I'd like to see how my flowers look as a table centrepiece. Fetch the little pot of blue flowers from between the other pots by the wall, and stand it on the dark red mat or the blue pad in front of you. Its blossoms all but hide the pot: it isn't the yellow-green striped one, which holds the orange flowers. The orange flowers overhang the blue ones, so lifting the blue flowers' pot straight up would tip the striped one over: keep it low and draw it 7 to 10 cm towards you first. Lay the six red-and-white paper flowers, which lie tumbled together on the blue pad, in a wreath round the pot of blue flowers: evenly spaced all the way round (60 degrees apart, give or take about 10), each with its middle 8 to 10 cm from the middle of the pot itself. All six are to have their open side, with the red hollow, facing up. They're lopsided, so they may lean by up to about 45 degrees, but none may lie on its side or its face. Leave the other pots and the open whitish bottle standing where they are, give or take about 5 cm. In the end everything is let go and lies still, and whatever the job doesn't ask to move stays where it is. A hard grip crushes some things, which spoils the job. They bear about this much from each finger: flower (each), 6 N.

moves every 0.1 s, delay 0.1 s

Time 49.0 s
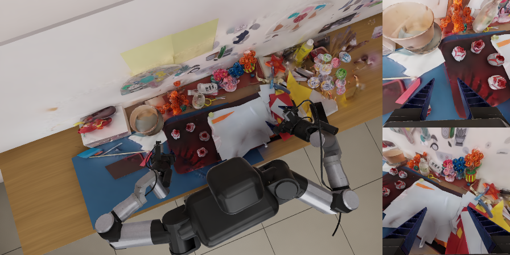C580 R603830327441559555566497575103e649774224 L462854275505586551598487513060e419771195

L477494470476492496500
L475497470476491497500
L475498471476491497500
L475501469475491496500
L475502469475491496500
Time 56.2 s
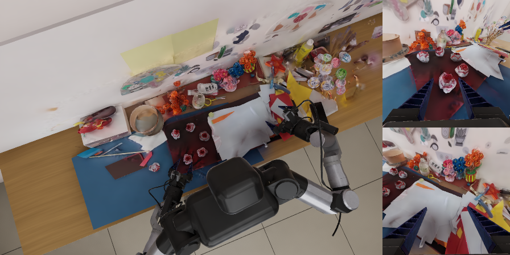C580 R603830327441559555566497575103e649774224 L491857266535530589594488467065e448794155

L481491498503523517500
L482493497503524518500
L481495497502524519500
L481496497502524519500
L481496497502524518500
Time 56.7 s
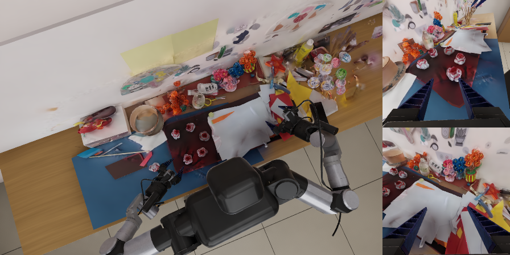C580 R603830327441559555566497575103e649774224 L481853264561543567566519428065e424772175

L479497497502524518500
L479498497503524518500
L479498498503524518500
L479498498503523518500
L478498498503523519500
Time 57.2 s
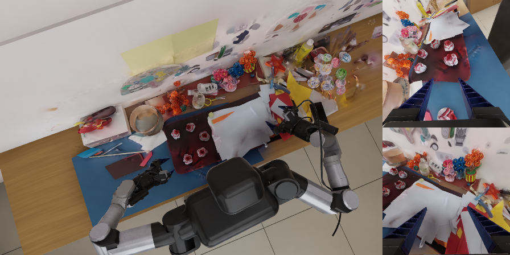C580 R603830327441559555566497575103e649774224 L472852262567560542525536410065e418759188

L478499498502523518500
L479498499503523518500
L479499499503524518500
L480499498502524517500
L480500499503523517500
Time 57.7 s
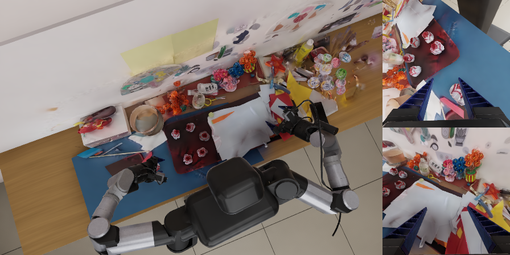C580 R603830327441559555566497575103e649774224 L461853259557581517471538412065e418753195

L481501498503523517500
L482501498502523517500
L482501498502524517500
L483502498502523516500
L485503497502522515500
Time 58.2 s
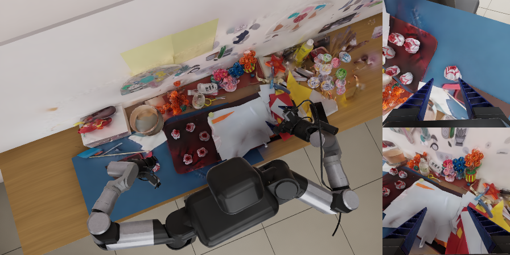C580 R603830327441559555566497575103e649774224 L449854258531595501427525436065e418751200

L490503497502516511500
L495502498501510506500
L499501499500504503500
hold
hold
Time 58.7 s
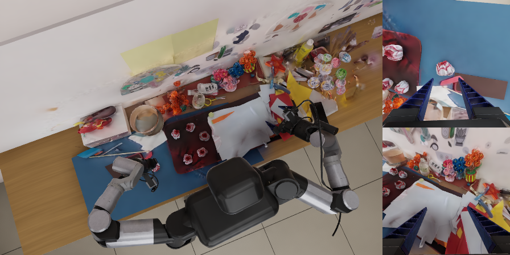C580 R603830327441559555566497575103e649774224 L446855257520598499416516449065e418751203

hold
hold
L503509500496502503500
L506518500493503506500
L506522501494502504500
L504522500496501503500
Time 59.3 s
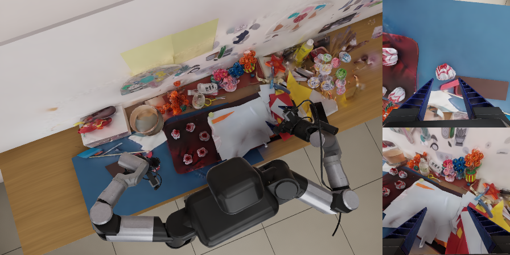C580 R603830327441559555566497575103e649774224 L449861257515599491413509451065e418755208

L501522498
L502521497
L500515498
L501510499
L500505500501499500491
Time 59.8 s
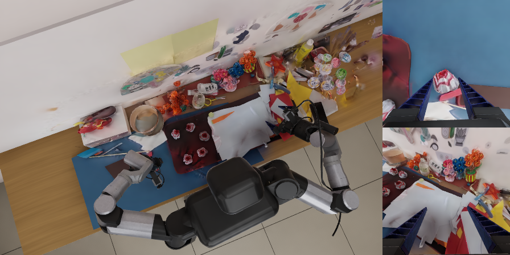C580 R603830327441559555566497575103e649774224 L449869257513599489413506451065e419760213

L500502499500499500491
L499500499500500500495
hold
hold
hold
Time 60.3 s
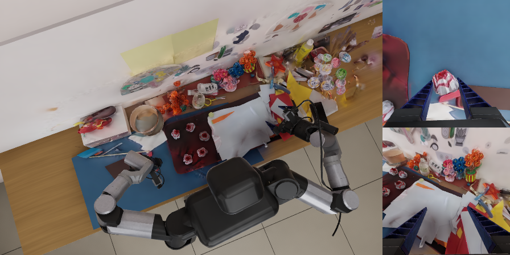C580 R603830327441559555566497575103e649774224 L449870257512599490413506451058e419760213

L500490500
L499481501500499499500
L503475506500496495500
L506474508499493492500
L509480512498487487500
L512485515498483483500
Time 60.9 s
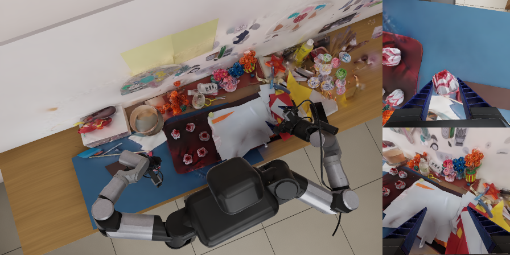C580 R603830327441559555566497575103e649774224 L454858259531595490423518439058e418757210

L513490515498481481500
L513491515498481481500
L514493515497480481500
L514494515497481481500
L514496515497481480500
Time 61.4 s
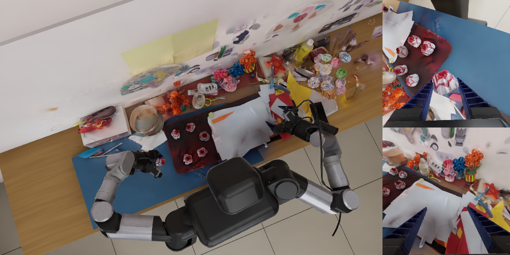C580 R603830327441559555566497575103e649774224 L462853266561579501455536418058e418762208

L514497514497481480500
L515498513496481481500
L515499513496481481500
L515500514497481480500
L514502514497481480500
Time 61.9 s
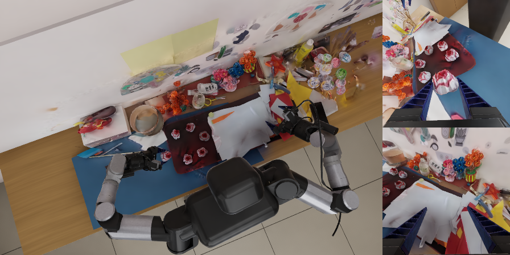C580 R603830327441559555566497575103e649774224 L470851274582552523501539408058e419773205

L514504514497482480500
L515504514497482480500
L515505513497481481500
L514506513497482481500
L510506508497487486500
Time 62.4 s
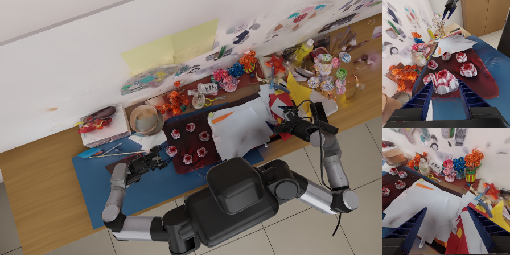C580 R603830327441559555566497575103e649774224 L478853281584523549544526414058e423786200

L506504506498491491500
L502501504500496496500
hold
hold
hold
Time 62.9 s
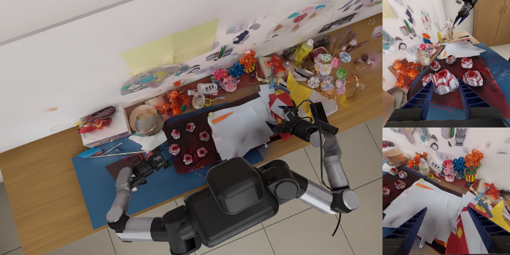C580 R603830327441559555566497575103e649774224 L480854283582517555552520417058e426792199

hold
L500510500
L500521500
L500525500
L499525499
L499517499
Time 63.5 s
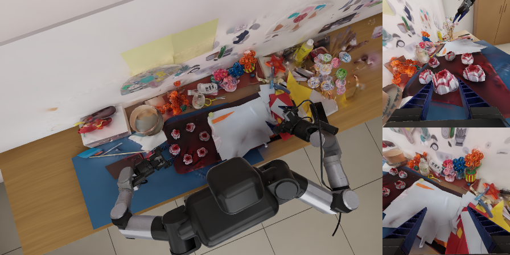C580 R603830327441559555566497575103e649774224 L480862283582517555552521417058e429797201

L499511499
L499505499499499501514
L501502499500500500514
L501500499500500500508
hold
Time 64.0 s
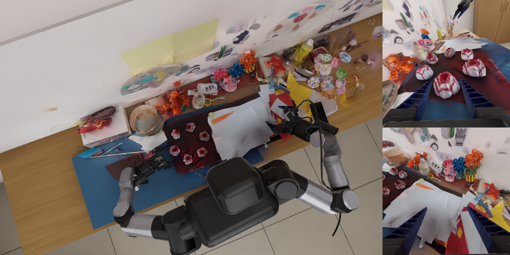C580 R603830327441559555566497575103e649774224 L480865283581517556552521417071e430799202

hold
hold
hold
R496504509 L496492495
R493509517500502501500 L493483491
R489513524500502501491 L487473488498499501500
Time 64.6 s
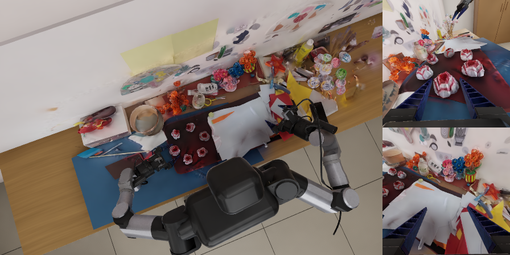C580 R601831330441558556567497574103e650775228 L478862281581518556552521417071e428794199

R487515527500502501491e502517526 L485467485496497501500
R486515530501502501489e500519528 L478463481492494503500
R486514530501502502494 L476462478488493504500
R487515529500502502491 L473464478487491506500
R487516530500503501494 L471467477486490506500
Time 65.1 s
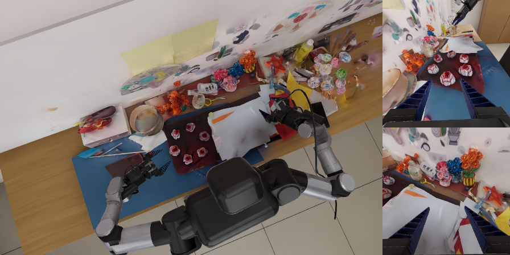C580 R594840347443557560571498570085e650783243 L463843270570536561563509423071e421767185

R486515530501502501491 L470473475485490506500
R486515529501502501494 L469477475485490507500
R488516530500503501491 L478485482489493505500
R487515530500502502494 L487492489493496503500
R487515530500502502491 L495497495497498501500
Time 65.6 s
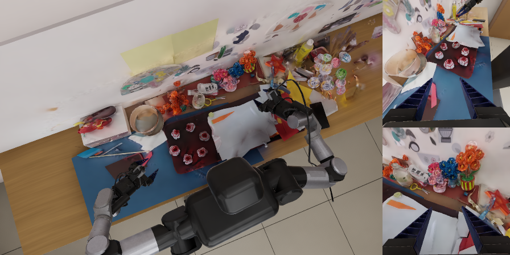C580 R588847361444555562574499568073e646789256 L451835261559554561572500430071e422745178

R487516530501503501494 L498498499
R486516530501503501491
R486516529500502502493
R488514529500502502491
R488515528500503501494
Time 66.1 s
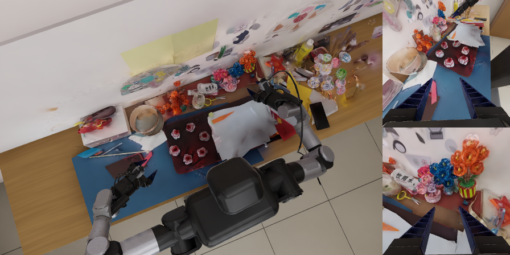C580 R582854376445553565577500564059e639796268 L451834261558554561572500431071e422743178

R491511520500502500495
R493507512
R498504506
R499502501
hold
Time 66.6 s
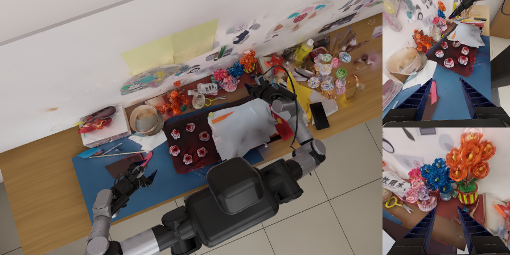C580 R579857382447552566578499563055e632800275 L451834261558554561572500431071e422743178

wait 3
R494506506
R489511512500501501500
R485514517
R485516519
R485515520
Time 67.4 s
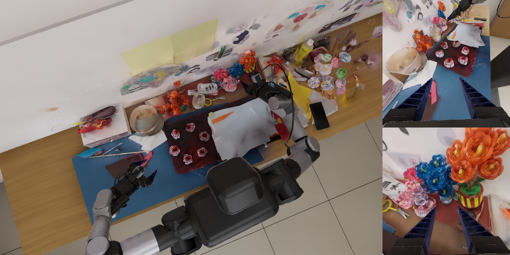C580 R574863388447552567578500563055e626803280 L451834261558554561572500431071e422743178

R486514519
R488512517
R489511514
R491509512
R492508510
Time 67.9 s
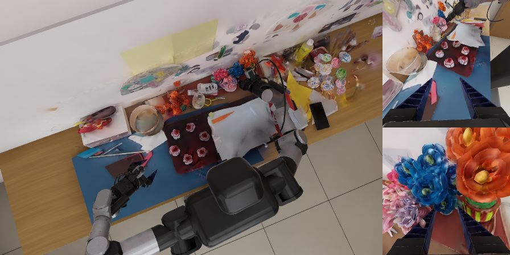C580 R568869396447552567578500562055e615806288 L451834261558554561572500431071e422743178

R495505507
R497503505
R499500503500501500479
R499499501500501500479
R499499501500500500488
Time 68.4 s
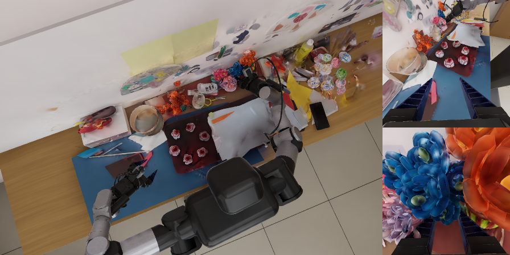C580 R566871398447552567579501562041e611806290 L451834261558554561572500431071e422743178

R501499501500500500493
R501499501500500500493
R501499501500500500493
hold
R504499498
R507499495
R510499493
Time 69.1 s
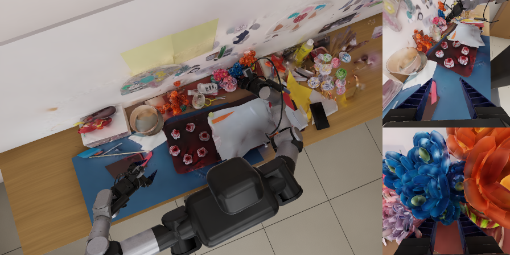C580 R567871397447553566578501562041e612806289 L451834261558554561572500431071e422743178

R511498492
R513498491
R513499491
R512499491
R511499491
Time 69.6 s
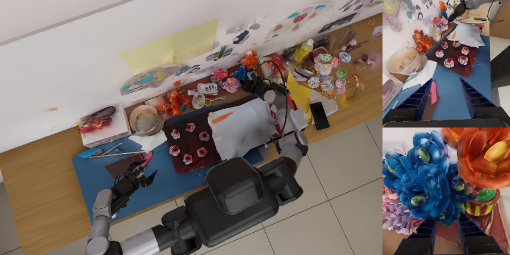C580 R573871392447553566578501562041e618806284 L451834261558554561572500431071e422743178

R510498489
R509498488
R508498487
R508498487
R507498487
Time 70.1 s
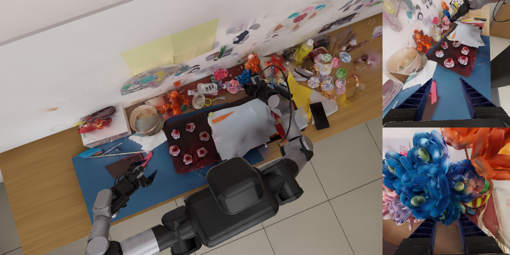C580 R578871385447553566578501562041e625806277 L451834261558554561572500431071e422743178

R507497487
R508492483
R510487480
R510482475
R509478471
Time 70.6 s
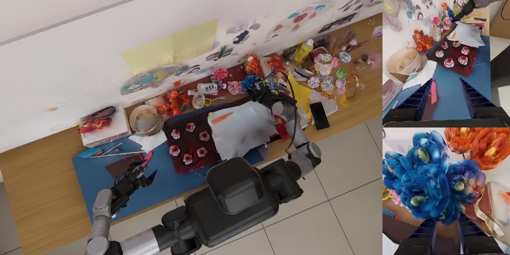C580 R583866376447553567579501562041e633803268 L451834261558554561572500431071e422743178

R505474465501496500490
R502470461501493500490
R491473460501491500504
R480477460501490500500
R464483460500487500490
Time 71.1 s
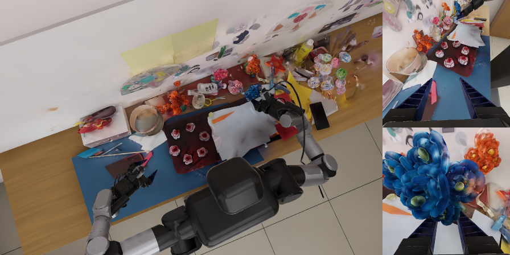C580 R579853354438552559569501572041e644795256 L451834261558554561572500431071e422743178

R455487461500486500490
R450489461500485500490
R449491460500484500504
R449490461500484500500
R449489461500484501490
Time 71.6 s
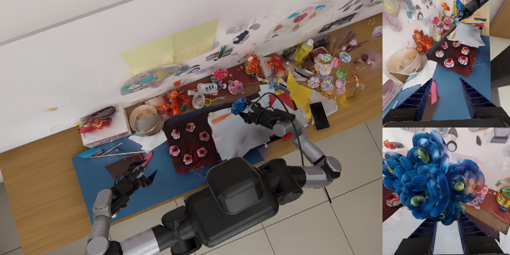C580 R557848337426553542550500587041e645793255 L451834261558554561572500431071e422743178

R449489461500485501490
R449490460500485500504
R447490460501486501500
R447491461501487501490
R446495460500489501490
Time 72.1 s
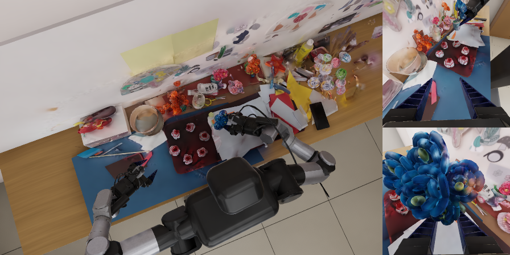C580 R529845315418553522525499597041e637801260 L451834261558554561572500431071e422743178

R446497461500491501490
R446498460499492501504
R445498460500492502500
R450501463500493502490
R455504466499494501490
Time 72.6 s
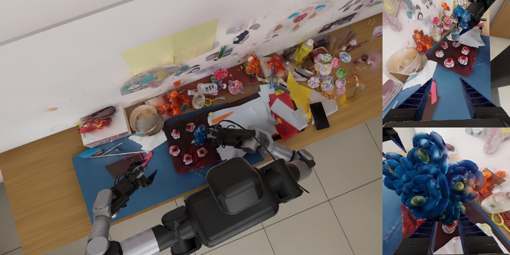C580 R505845298416553512514500599041e624813261 L451834261558554561572500431071e422743178

R471514478499496500490
R484522488500497501504
R495529496
R498529497499500500490
R500522498
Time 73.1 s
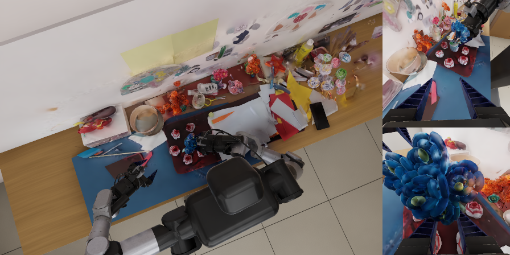C580 R497856292415552509510499600041e616819259 L451834261558554561572500431071e422743178

R499514498499500500504
R499506499
R499502499500500500490
hold
R499500498499500500504
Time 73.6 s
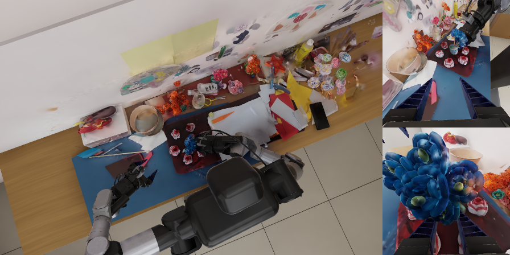C580 R498859292415552509510499599041e616819258 L451834261558554561572500431071e422743178

R499500498
R498499499500500500490
hold
R499499499500500500504
hold
